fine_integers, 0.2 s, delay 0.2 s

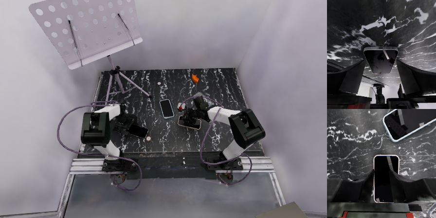R 270 -94 39, 15 68 -71, 97 -25 -4, 42. L 228 251 14, -4 -8 -100, 94 -34 -1, 84. Camera -180 25 960, 51 2 -86, 0 -100 -2
26986,-9393,3891,-20116,-15259,-7798,4241,22782,25081,1380,25370,17778,-1296,8445

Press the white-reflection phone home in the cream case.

26244,-15337,6051,-19998,-15381,-8475,4207,22786,25082,1386,25369,17778,-1292,8476
